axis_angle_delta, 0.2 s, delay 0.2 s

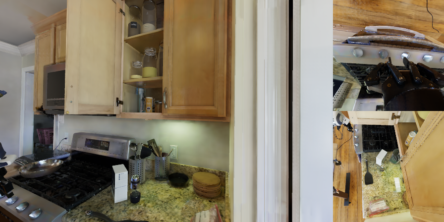R 329 577 83, 34 7 -94, -15 99 2, 48. Camera 48 -461 519, 90 43 1, 43 -90 2

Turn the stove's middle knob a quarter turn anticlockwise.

position: 0.2 7.1 -1.2; rotation: -0.08 -0.76 -0.64 10.0; gripper: 4.9
